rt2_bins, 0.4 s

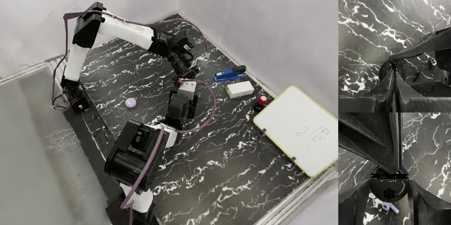R 358 -47 92, 71 61 -34, 65 -76 -1, 50. L 380 -37 114, 8 -84 -54, -75 -40 52, 0. Camera 13 -445 831, 30 45 -84, 83 -56 0

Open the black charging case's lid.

0 128 129 128 129 128 128 236 128 128 128 129 128 127 255
